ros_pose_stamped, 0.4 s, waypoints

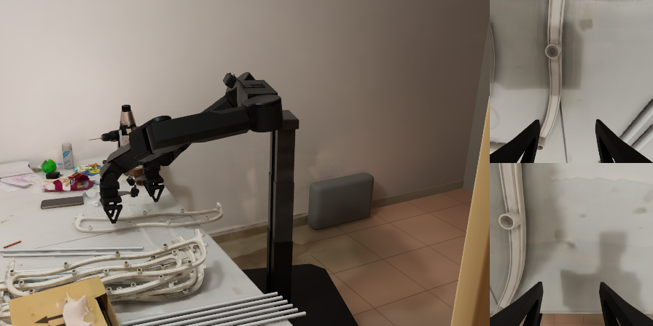R 524 -65 58, -1 -2 -100, 31 -95 1, 55. L 677 127 67, 1 1 -100, -25 97 1, 55. Base. Camera 466 1899 910, -15 -93 -34, -99 16 0
right_pose: {position: {x: 0.5245, y: -0.0654, z: 0.0576}, orientation: {x: 0.988, y: 0.156, z: -0.007, w: 0.008}}
right_gripper: {position: 0.0548}
left_pose: {position: {x: 0.6771, y: 0.1274, z: 0.0673}, orientation: {x: -0.128, y: 0.992, z: 0.006, w: 0.005}}
left_gripper: {position: 0.0552}
base: {forward: 0.0000, left: 0.0000, turn_left: 0.000}

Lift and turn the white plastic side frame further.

right_pose: {position: {x: 0.4889, y: -0.0164, z: 0.0543}, orientation: {x: 1.000, y: -0.006, z: -0.009, w: 0.003}}
right_gripper: {position: 0.0556}
left_pose: {position: {x: 0.6920, y: 0.1082, z: 0.0665}, orientation: {x: -0.040, y: 0.999, z: -0.008, w: 0.002}}
left_gripper: {position: 0.0559}
base: {forward: 0.0000, left: 0.0001, turn_left: 0.000}
